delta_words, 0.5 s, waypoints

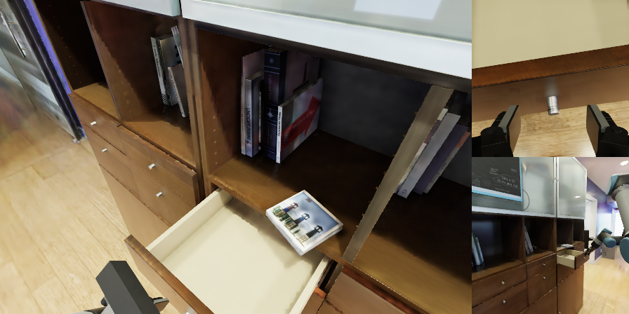R -101 451 142, 37 82 44, 69 8 -72, 50. Camera 430, 0 64 77, 100 0 0

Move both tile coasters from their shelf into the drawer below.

R up 63 tipaway 14 cw 31 tipleft 16 close 1
